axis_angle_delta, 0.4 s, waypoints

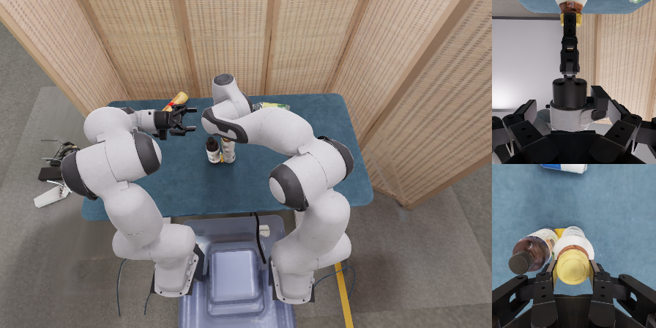R 502 65 226, 0 0 -100, 12 -99 0, 37. L 492 191 339, 12 -99 0, 99 12 0, 85. Camera -162 -34 1205, 47 1 -88, 5 -100 2

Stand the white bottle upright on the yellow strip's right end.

right position: 0.4 0.4 -1.4; rotation: 0.21 -0.89 0.40 0.2; gripper: 6.7
left position: 0.0 0.0 0.0; gripper: 8.5
